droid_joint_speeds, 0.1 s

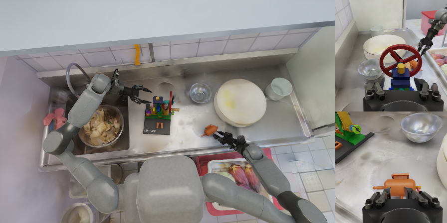R joints 10 -29 -83 118 64 -6 -24, 304 -390 96, 57 40 -72, 48 -87 -11, 32. L joints -27 -44 55 -78 -56 14 69, 514 32 344, -10 -86 -51, -99 13 -2, 68. Camera 75 -44 1285, 34 -2 -94, -10 -100 -2

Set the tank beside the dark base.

[-0.07, 0.07, -0.24, 0.11, -0.24, -0.11, 0.70, 0.64, 0.00, 0.00, 0.00, 0.00, 0.00, 0.00, 0.00, 0.23]
